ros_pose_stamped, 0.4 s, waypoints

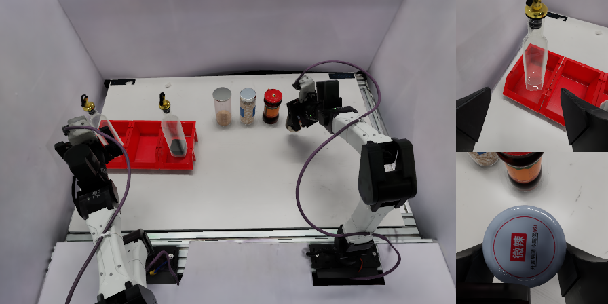R 446 -201 126, 65 40 -64, 53 -85 0, 60. L 270 425 260, 90 40 -18, 41 -91 0, 85. Camera -199 17 952, 53 3 -85, -1 -100 -4
right_pose: {position: {x: 0.4455, y: -0.2006, z: 0.1256}, orientation: {x: -0.872, y: -0.248, z: -0.406, w: 0.116}}
right_gripper: {position: 0.0604}
left_pose: {position: {x: 0.2696, y: 0.4251, z: 0.2599}, orientation: {x: -0.752, y: -0.160, z: -0.625, w: 0.134}}
left_gripper: {position: 0.0855}

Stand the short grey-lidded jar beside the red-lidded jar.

right_pose: {position: {x: 0.5391, y: -0.2242, z: 0.0937}, orientation: {x: -0.869, y: -0.262, z: -0.401, w: 0.122}}
right_gripper: {position: 0.0189}
left_pose: {position: {x: 0.2695, y: 0.4250, z: 0.2596}, orientation: {x: -0.752, y: -0.160, z: -0.626, w: 0.134}}
left_gripper: {position: 0.0859}
